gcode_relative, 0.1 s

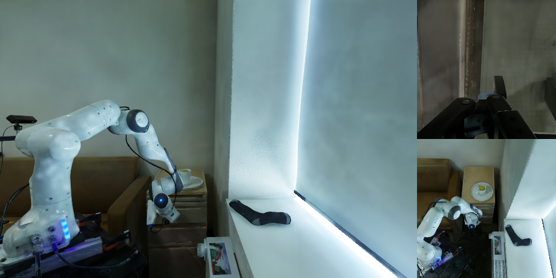R 604 103 209, 58 52 -63, 45 43 78, 40. Camera -210 -839 844, 79 60 -13, 61 -79 -1

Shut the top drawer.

G91 G1 X1.1 Y1.0 Z0.0 A0.0 B0.0 C0.0 S39.9
